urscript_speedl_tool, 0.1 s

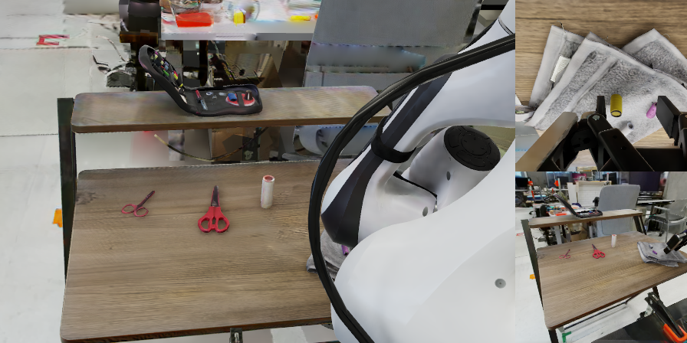R 228 652 788, -11 87 48, -98 -2 -18, 53. Camera 704, 3 54 84, 100 -5 0

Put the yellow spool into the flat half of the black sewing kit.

speedl(in_tool([0.000, 0.000, 0.000, 0.00, 0.00, 0.00]), a=5)
rq_move(102)
